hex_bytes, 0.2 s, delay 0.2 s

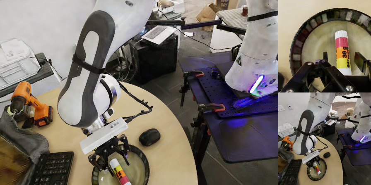R -137 558 200, 32 82 -47, -83 0 -56, 56. Camera 616, -9 70 71, 99 12 0

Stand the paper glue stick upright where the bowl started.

7ED7F88468008008005B1
